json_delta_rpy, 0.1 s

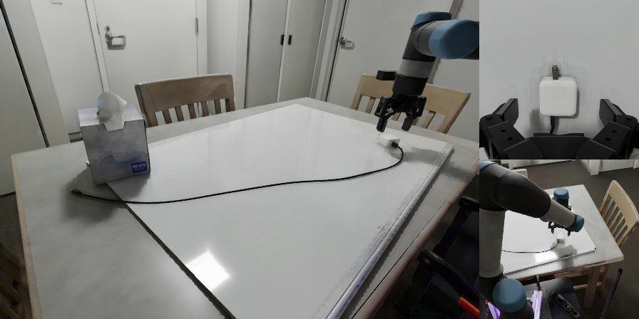R 434 -310 60, 1 0 -100, -43 -90 -1, 85. Camera 191 519 309, 66 -59 -46, -65 -76 5

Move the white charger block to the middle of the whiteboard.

{"arm": {"position": {"x": 0.1, "y": 0.2, "z": -5.5}}}
